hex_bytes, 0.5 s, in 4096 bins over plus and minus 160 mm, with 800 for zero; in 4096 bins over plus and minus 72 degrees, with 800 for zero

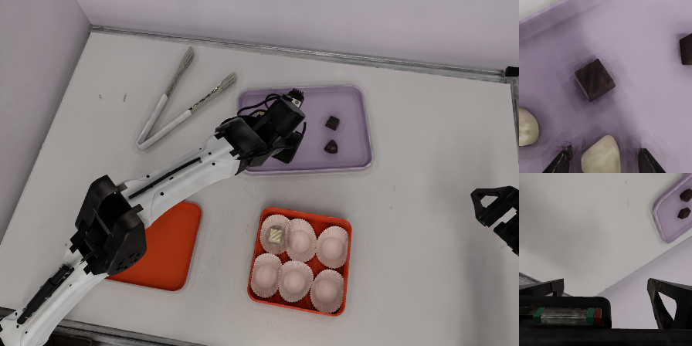R 390 583 158, -3 75 66, -78 -43 45, 90. L 47 741 381, 29 81 51, 87 0 -49, 48. Camera 758, -1 93 37, 100 1 0

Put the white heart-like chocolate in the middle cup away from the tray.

8008008008008008000007FB7F780580080080075D
